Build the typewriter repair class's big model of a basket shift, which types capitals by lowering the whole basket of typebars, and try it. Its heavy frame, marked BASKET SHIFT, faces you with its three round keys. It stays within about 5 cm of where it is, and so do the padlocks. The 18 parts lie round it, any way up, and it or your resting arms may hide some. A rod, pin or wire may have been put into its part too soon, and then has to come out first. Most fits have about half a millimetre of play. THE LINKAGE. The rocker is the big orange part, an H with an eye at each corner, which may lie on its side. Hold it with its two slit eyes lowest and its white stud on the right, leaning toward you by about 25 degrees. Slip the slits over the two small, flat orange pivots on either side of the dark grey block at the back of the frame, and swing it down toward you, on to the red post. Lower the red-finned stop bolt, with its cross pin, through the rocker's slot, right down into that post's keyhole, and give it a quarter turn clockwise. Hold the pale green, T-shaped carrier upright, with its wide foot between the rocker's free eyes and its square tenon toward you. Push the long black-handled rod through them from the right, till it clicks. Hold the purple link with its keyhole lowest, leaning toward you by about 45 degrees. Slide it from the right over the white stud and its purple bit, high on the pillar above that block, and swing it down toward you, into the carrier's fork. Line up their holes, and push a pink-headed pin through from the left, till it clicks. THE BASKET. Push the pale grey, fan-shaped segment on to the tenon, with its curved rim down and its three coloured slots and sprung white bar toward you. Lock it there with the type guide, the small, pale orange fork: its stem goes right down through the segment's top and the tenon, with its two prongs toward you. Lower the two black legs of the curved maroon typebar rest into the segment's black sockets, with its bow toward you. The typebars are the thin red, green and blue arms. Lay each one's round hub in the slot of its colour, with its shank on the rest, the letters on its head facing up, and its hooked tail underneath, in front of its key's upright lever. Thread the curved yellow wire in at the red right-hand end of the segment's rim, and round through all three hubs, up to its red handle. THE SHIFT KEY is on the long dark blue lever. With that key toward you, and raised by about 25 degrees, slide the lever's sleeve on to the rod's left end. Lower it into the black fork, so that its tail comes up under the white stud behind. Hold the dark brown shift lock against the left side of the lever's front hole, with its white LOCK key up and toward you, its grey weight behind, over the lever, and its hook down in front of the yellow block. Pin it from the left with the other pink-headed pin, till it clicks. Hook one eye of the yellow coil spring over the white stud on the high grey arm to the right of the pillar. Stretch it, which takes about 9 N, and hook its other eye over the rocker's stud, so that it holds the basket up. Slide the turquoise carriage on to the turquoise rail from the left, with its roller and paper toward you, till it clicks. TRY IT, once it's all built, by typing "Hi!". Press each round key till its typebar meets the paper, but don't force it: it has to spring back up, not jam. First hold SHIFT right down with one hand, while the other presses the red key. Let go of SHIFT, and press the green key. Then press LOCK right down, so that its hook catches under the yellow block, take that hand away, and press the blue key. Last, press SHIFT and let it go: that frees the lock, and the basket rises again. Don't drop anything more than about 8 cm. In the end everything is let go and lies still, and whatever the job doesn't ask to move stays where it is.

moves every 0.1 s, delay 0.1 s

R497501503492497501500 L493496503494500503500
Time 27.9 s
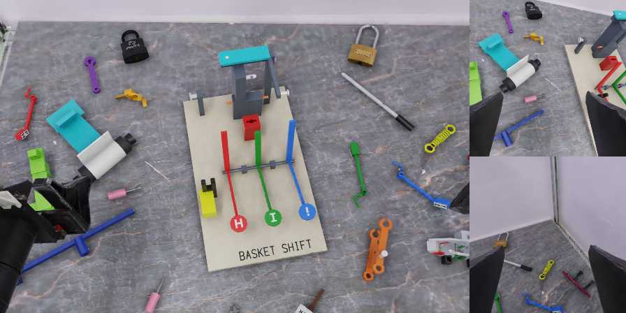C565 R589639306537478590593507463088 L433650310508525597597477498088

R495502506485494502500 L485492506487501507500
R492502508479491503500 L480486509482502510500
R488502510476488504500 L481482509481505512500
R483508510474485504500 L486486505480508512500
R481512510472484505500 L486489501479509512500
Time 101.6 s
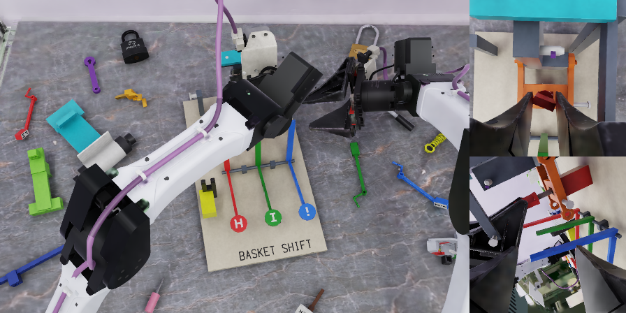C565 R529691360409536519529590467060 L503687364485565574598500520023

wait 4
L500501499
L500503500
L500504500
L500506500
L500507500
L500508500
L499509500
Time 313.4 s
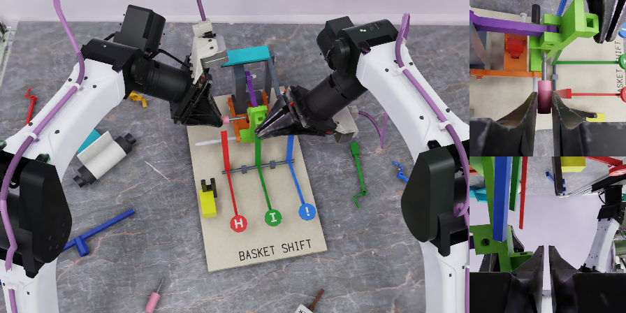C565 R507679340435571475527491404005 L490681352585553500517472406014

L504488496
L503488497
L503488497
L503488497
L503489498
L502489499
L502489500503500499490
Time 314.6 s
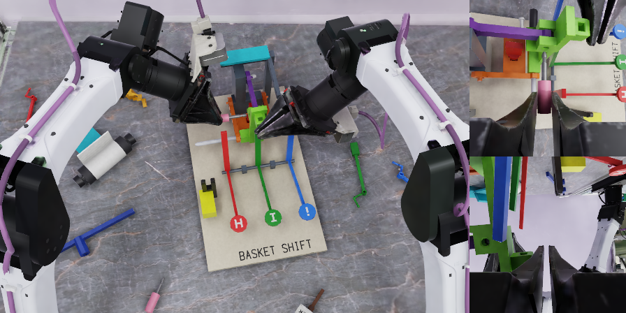C565 R507679340435571475527491404005 L490678351585552500517473405014

L501502500
L501503500
L501503500
L501503500
L500503500
L500503500
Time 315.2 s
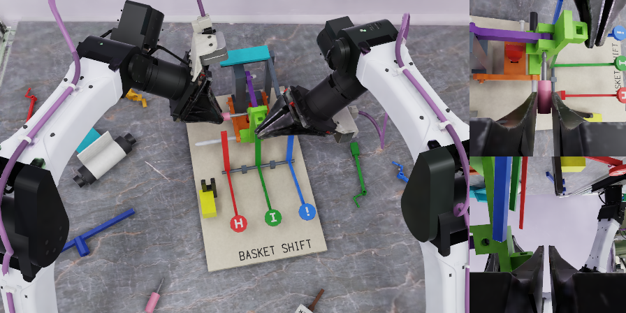C565 R507679340435571475527491404005 L490678351585552501516474405014

L499503499
L499503499
L499503499
L499503499
L499503499
L499503499
L499502500
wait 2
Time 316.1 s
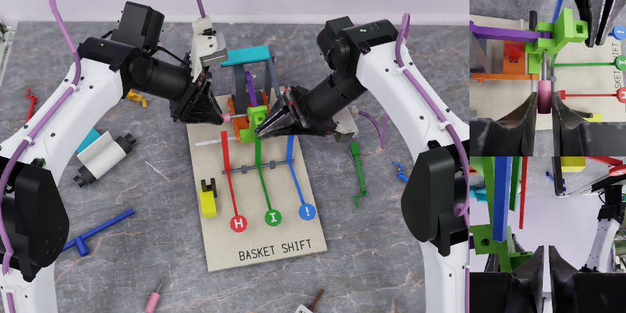C565 R507679340435571475527491404005 L490678351585552500516474405014

hold
L500501500
L501501500
hold
L502501500
L503501500
L503502500
L504502500
L504502501
L504502501
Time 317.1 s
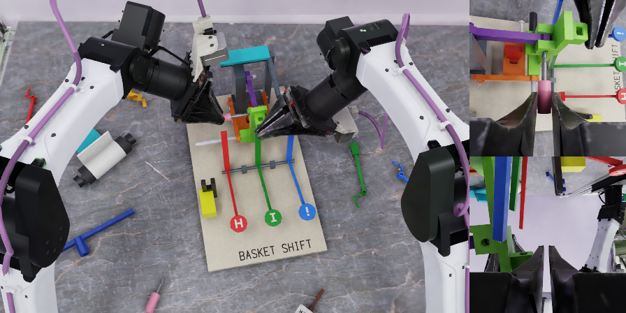C565 R507679340435571475527491404005 L491678351585552500517474405014

L504502501
L504502501
L503502502
L503502502
L503502502
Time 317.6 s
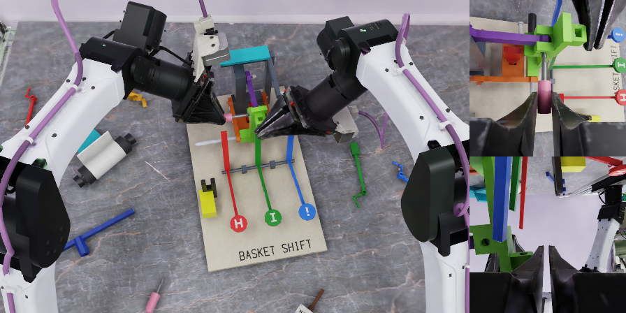C565 R507679340435571475527491404005 L491678351585552500517473405014

L503502502
L503502502
L502502502
L502502501
L501502501
L501501501
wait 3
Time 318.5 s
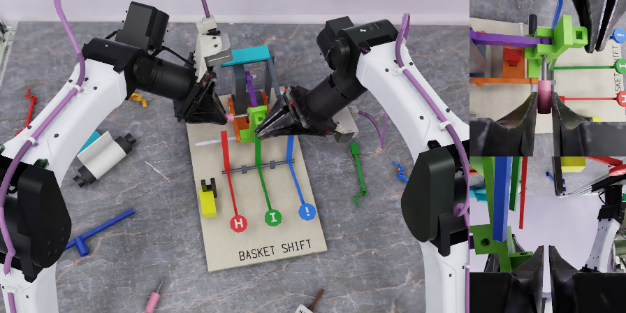C565 R507679340435571475527491404005 L492678351585552501517474405014

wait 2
L500501501
L502501501
L503500501
L504500500
L504500501
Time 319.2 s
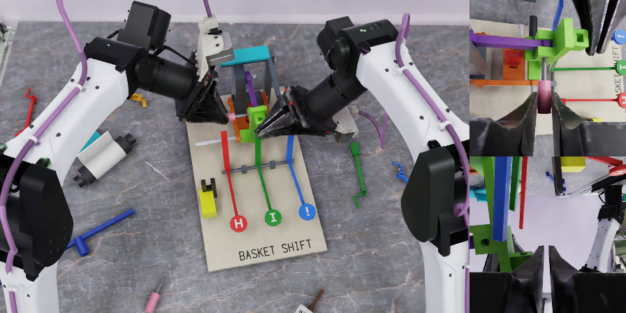C565 R507679340435571475527491404005 L493678351585552500516474405014

L504501501
L505501501
L505501501
L505500501
L505501501
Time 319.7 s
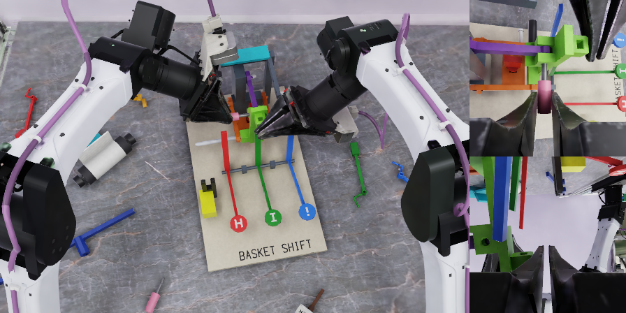C565 R507679340435571475527491404005 L495678352586552500516473405014

L504501501
L503501501
L502500501
hold
hold
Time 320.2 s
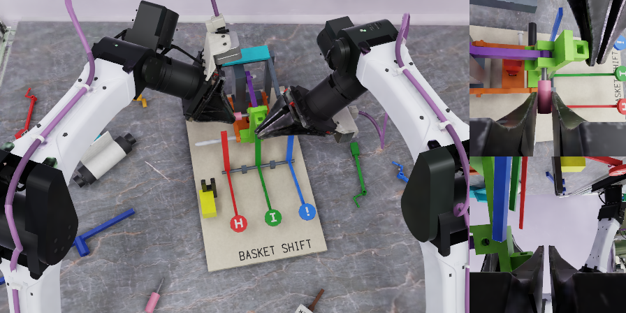C565 R507679340435571475527491404005 L496678352585552500516474405014

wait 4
R499500496 L501500501
R499500491 L503500501
R499500487 L503501501
R500495485 L502501501
R500490487503500501500 L503501501
R500489488504500501500 L505500502500500501490
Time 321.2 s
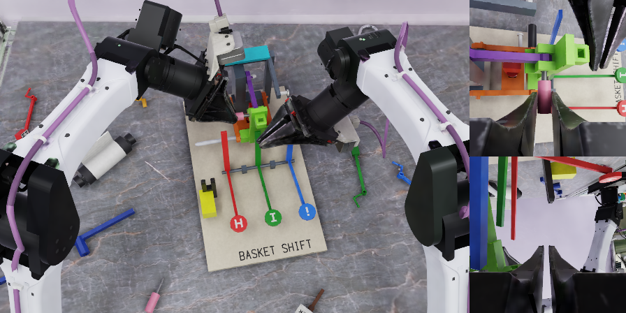C565 R508681336435571473527488404005 L496678352585552500517474405014

R499491492503500501500 L507500502
R498494495 L507501502
R498495498 L506501501500501501490
R498496498 L508501501
R498495497 L511499501501502499490
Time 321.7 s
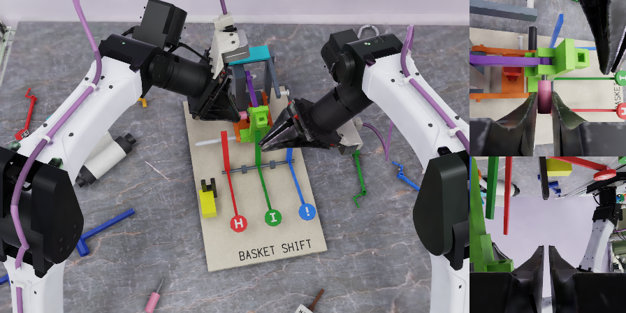C565 R508680335435571475527490404005 L498678352584554500517472405014

R498495497 L514497501503503498490
R498495497 L515496501504504497490
R498495498 L517495500505505496490
R498497499 L514496501505504497490
R498499499 L511498502505503497490
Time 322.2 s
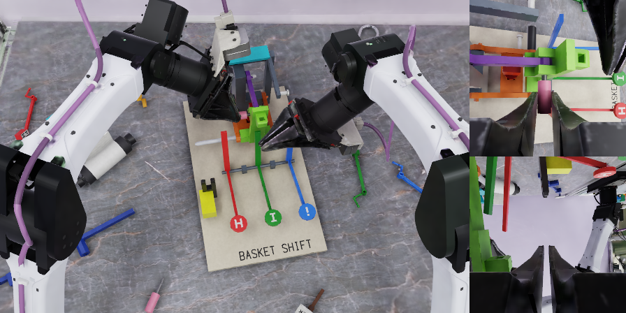C565 R508679334435572476526491404005 L498678352584554499518471406014

L509499502504502498490
L506500503504502499490
L504502503503501500490
L504502503503501500490
L504502503503501500490
L504502503503501500490
L504502503503501500490
L504502503503501500490
L504502503503501500490
L503502503503501500490
L503501503
L504502503
L500501499500500500490
L497500495498500501490
L495499493496500501490
L498500493497500501490
L501501494
L502502495499501500516
L503501497500501500516
L504501499501501500514
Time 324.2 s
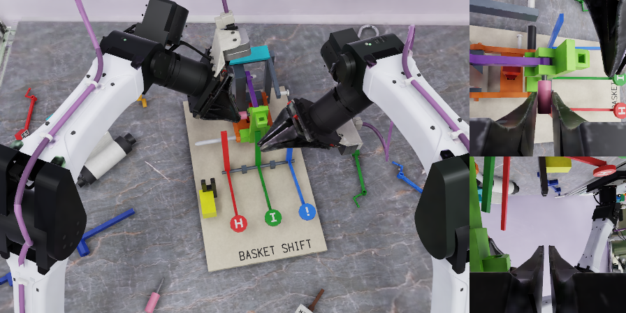C565 R508679334435572475526491404005 L499678352584554499517472406027

L502502501501501500500
L498502504501500500500
L496500505502500499500
L495499503
L495498502
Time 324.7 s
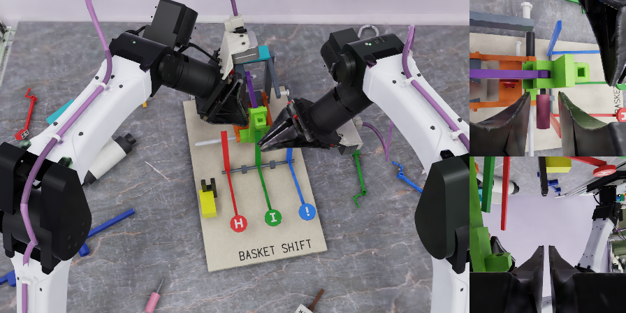C565 R508679334435572475526491404005 L501679352584554499516473405028

L494498501
L494499500
L494499499
L495499499
L497499497
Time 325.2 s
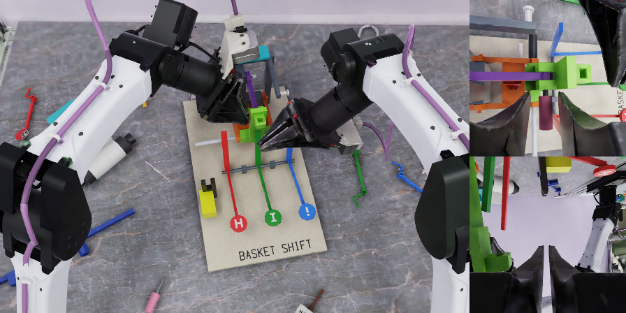C565 R508679334435572475526491404005 L501679353584554499515475404028

L497499497
L497499497
L497499497
L498499497
L499498497
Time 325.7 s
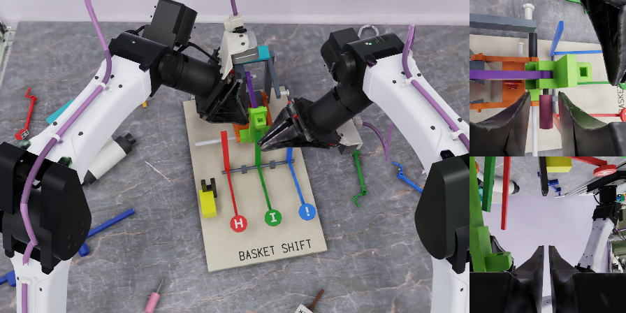C565 R508679334435572476526491404005 L501679353584554499515475405028

L500497498
L500496498
L501496499
L501496500
L500496500
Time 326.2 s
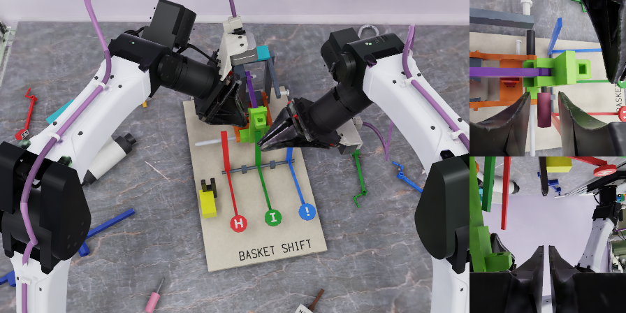C565 R508679334435572476526491404005 L500679352584554498515473405028

L500496500
L500496500
L500497500
L500497500
hold
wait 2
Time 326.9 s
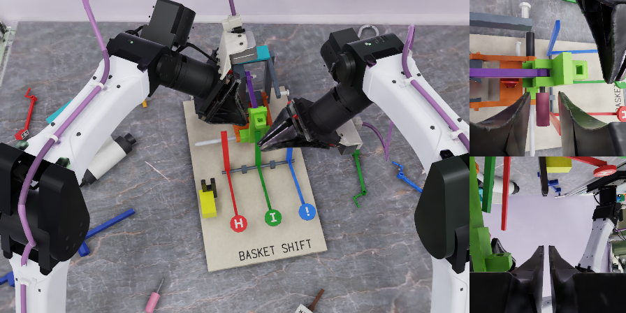C565 R508679334435572475526491404005 L500678352584554498515474405028

hold
R503500501502499499513 L492496502
R505500502504499498513 L483491503500499500500
R507500502506498498523 L480486502503500498491
R508500501507497497515 L481481501507501496491
R509500501509496497524 L487479497513504492482
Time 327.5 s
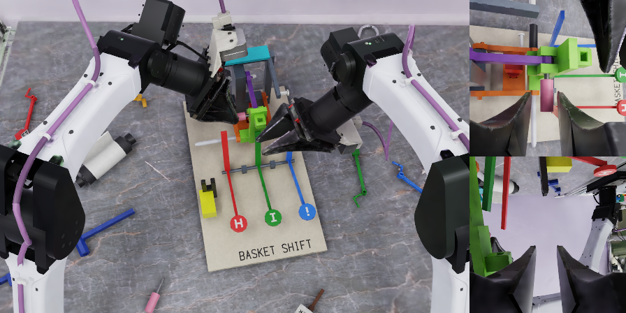C565 R508679334435572476528492404031 L495676353585553500517474405020

R510499501510495496515 L492481495517506489488
R511498501510495495524 L495487497521507487491
R511497501511495495515 L496491502523508486500
R511496501511495495511 L497496506523507486500
R512496502512496495500 L498498508524507487500
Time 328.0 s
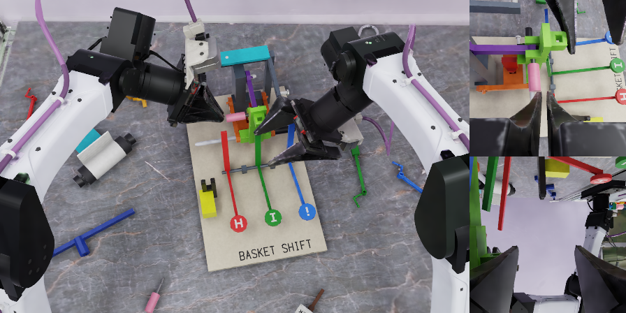C565 R509680334437574476533497406059 L490673348591542503509488401004

R512494502513496495500 L499501507522507488500
R513493503513496495500 L499500507522507488500
R514491503514495495500 L499500507521506489500
R514490503515495496500 L499502506519505490500
R516488503517494495500 L499504506518505491500
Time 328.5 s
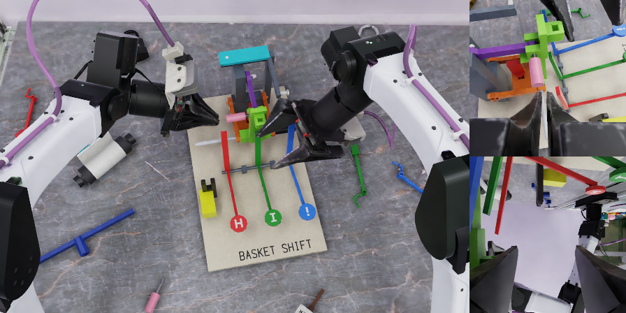C565 R511681333441577477538502407060 L488677348595529504503506400004

R517487504519494495500 L499506506517505491500
R520486504522492494500 L500503506513503493500
R522488505524491493500 L501501506510502495500
R525490505527489492500 L502498507507501497500
R527493505529487491500 L503499506504501499500
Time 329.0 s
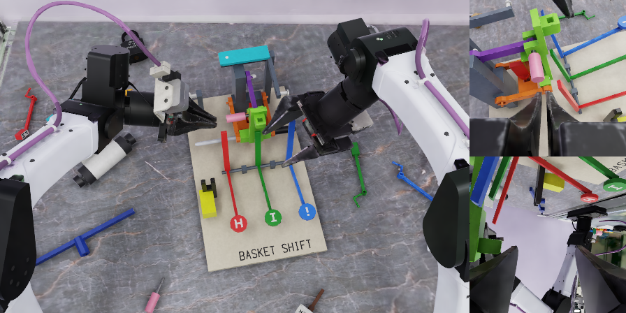C565 R515678334445582486546516413060 L487678348598521504500519402004

R528493505530486490500 L502501504
R529493507531486490500 L501503503
R529493508532486489500 L501503504
R529493509532486489500 L501503503
R529493510533485489500 L501502503
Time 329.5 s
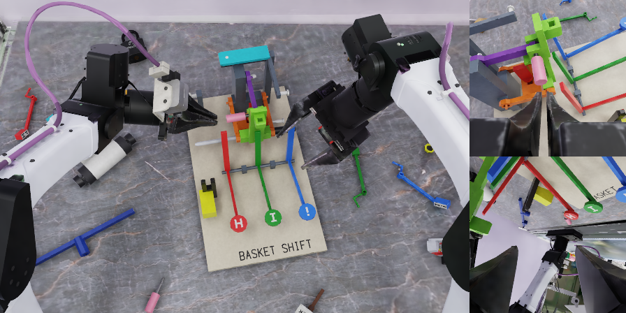C565 R522676332452588500562533429060 L487678348598521504500520402004

R528492512533485490500 L501502503
R529492512533486490500 L501502503
R529492513533486489500 L501503503
R528491514534486489500 L501504501
R528490515534486489500 L500503500
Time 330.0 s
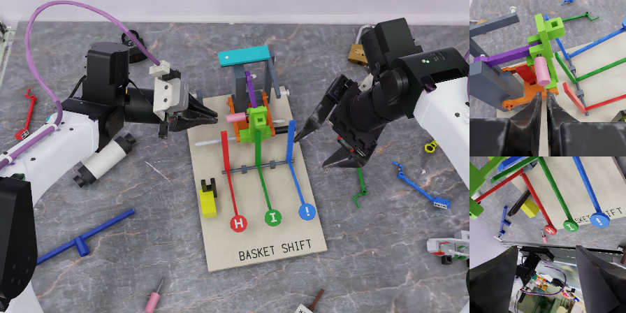C565 R529674332457589517575546453060 L488678349598521504500521402004

R527490516534486489500
R528489517534486489500
R528489517535486489500
R527488517535487490500
R527487517535487490500
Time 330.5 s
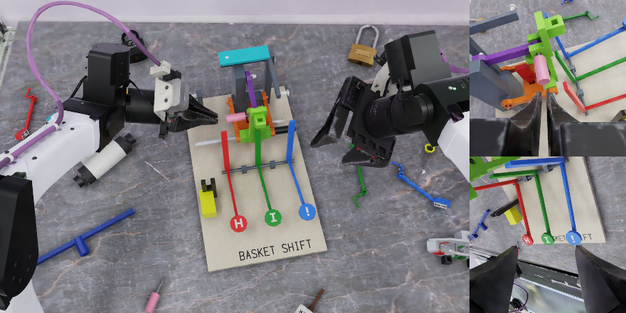C565 R536673332458584535585550482060 L488678349598521504500521402004

R526485519535487490500
R525484519536486490500
R525484519535486490500
R523484517535486490500
R522482517535485491500
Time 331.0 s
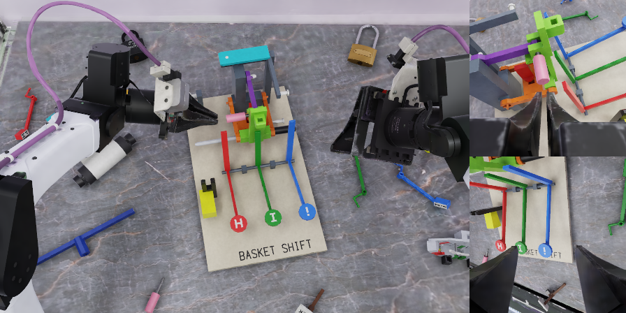C565 R544672333458575551589544510060 L487678349598521504499520402004

R521481516536485491500
R521480516536484491500
R520479515536484491500
R519478515536484491500
R513481514529488492500
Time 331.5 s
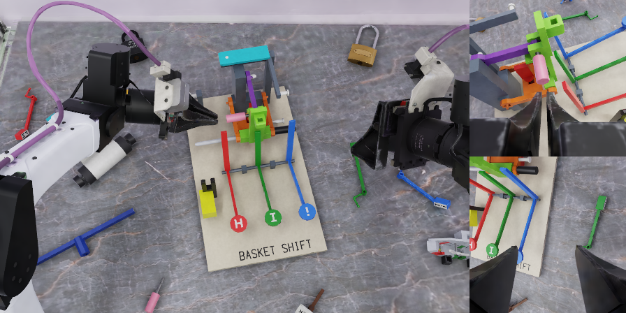C565 R552670334452561563588531536060 L487678349598521504499520402004

R512481513528489493500
R511481512526490493500
R514483510525491493500
R511483509521493494500
R509483509521493495500
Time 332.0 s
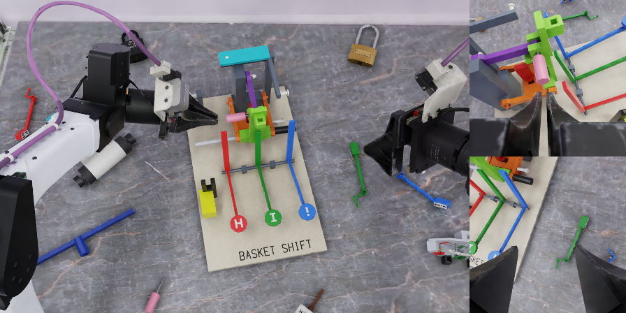C565 R555668336448551568584518551060 L487678349598521504499520402004

R509484508521493495500
R512486507522493495500
R512485507522493494500
R508484507519494495500
R505485507516496496500
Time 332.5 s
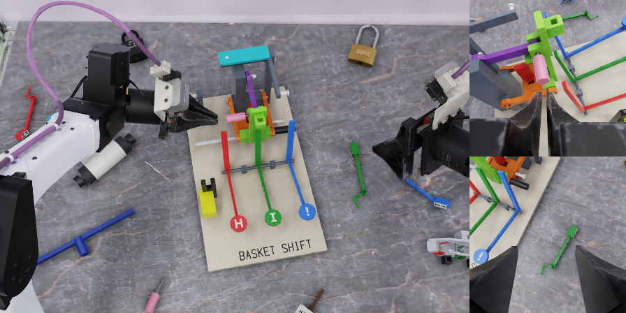C565 R558667336443543570580509559060 L487678349598521504499520402004

R503486506513498496500
R504489505511499497500
R505490505510500497500
R505490505509501497500
R505490505508501498500
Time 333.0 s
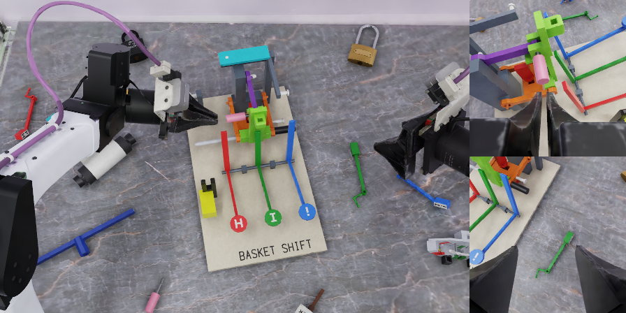C565 R558665337442540571578505562060 L487678349598521504499520402004

R503491505507501498500
R503495504504501499500
R502499503
R501501502
R501502501
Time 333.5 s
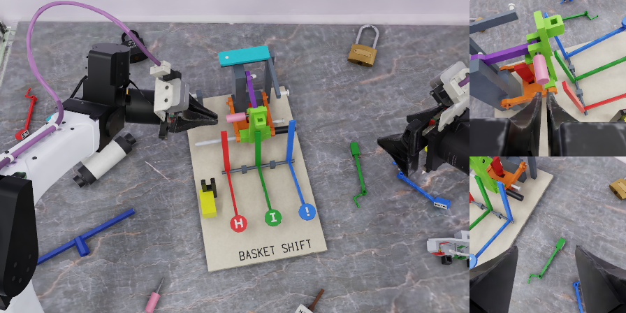C565 R559663338443536573579500562060 L487678349598521504499520402004

R501502500
R501503500
R500503500
R500502500
R500503500
R501502500
R501502500
R500502500
R500502500
L504500499
L508500499
L509500500
L510500501
L511500500
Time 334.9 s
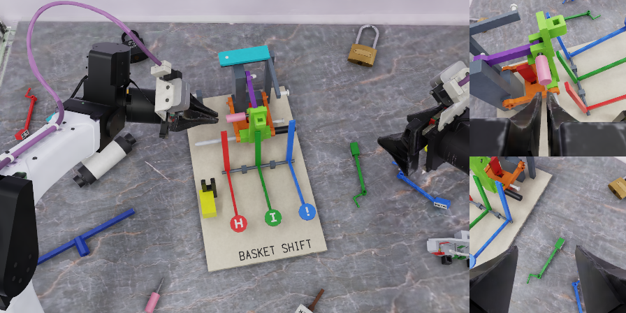C565 R559663338443537573579500561060 L488678350598521505500522402004

L511501500
L510502501
L510502502
L510503502
L511505502
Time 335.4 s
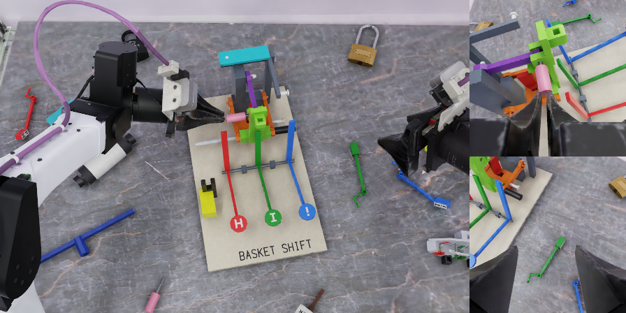C565 R559663338443537573579500561060 L491677350598521505500523403004

L511507502
L511508502
L512507501498501499500
L513505498499503499500
L512504498
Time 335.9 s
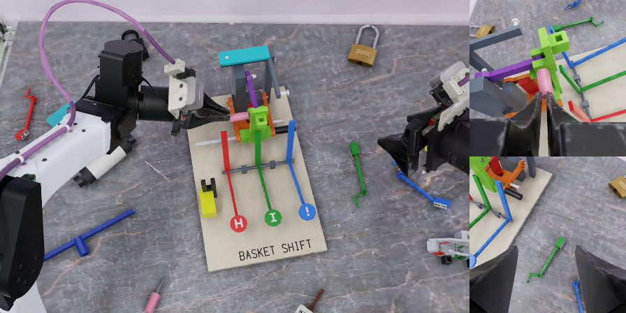C565 R559663338443537573579500561060 L494676350598521505500524403004

L509504498
L509505497
L506507499498501500500
L504508500497500500500
L502509501496499500500
L500510502496499500500
L500510502496499500500
L500510502497499500500
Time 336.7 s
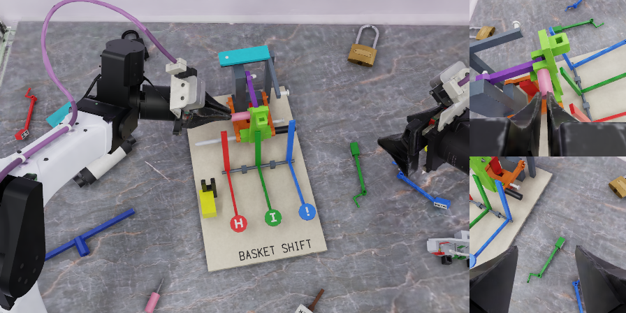C565 R559663338443537573579500561060 L494676350598521505500523403004

L500510502497499500500
L500510502497499500500
L500510501497499500500
L501510501497499500500
L501509501497500501500
L500508500
L501507499
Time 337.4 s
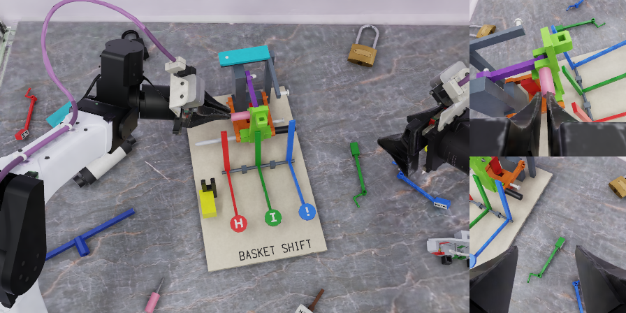C565 R559663338443537573579500561060 L493677351598520505501522402004

L501505498
L502502498
L501500498
L501499498
L501498498
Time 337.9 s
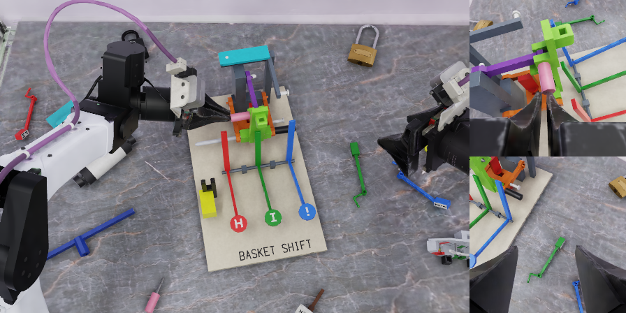C565 R559663338443537573579500561060 L493679351598521505501520402004

L502498499
L502498499
L502498499
L501498499
L501498499
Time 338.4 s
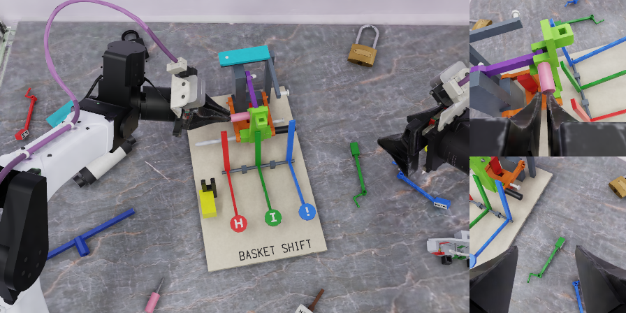C565 R559663338443537573579500561060 L493679351598522505501520402004

L501498499
L501498499
L501498499
L501498499
hold
L501499499
L495498498
L491498497
L488497497
L488497496
L485497496
L483496496
L481496495
